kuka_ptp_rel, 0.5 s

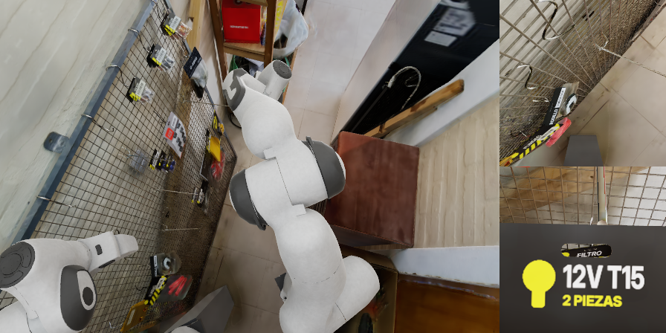R joints 7 38 -22 -102 55 135 -60, 666 -335 312, 23 34 -91, 81 -58 -1, 41. L joints 1 -39 -1 -159 0 119 45, 321 233 501, -2 0 -100, 1 -100 0, 78. Camera 169 -118 1219, 29 -13 -95, -44 -90 -2

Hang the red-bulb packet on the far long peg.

R: PTP_REL {A1 0.22, A2 0.53, A3 0.11, A4 0.47, A5 0.22, A6 0.15, A7 0.21}
R: GRIP(37.2)
